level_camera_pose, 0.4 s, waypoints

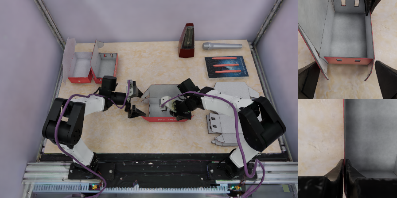R 104 921 406, -53 85 0, 0 1 100, 2. L -57 875 457, 96 29 3, 3 0 -100, 90. Camera 969, -3 87 49, 100 4 0
R526730351447585500500501600002 L486719364596529503503500400090

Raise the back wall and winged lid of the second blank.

R526730351447585500500501600000 L486717363596527500500498400090
